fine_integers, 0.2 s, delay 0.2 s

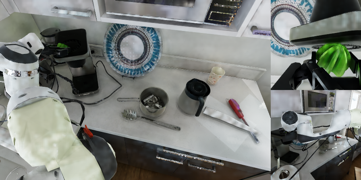R 825 127 368, 71 -53 -45, 60 80 0, 58. Camera 132 -73 798, 62 -15 -77, -23 -97 0
82533,12726,36841,6476,19588,-4014,5823

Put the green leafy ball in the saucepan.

82395,12857,36992,6400,19643,-4007,1809
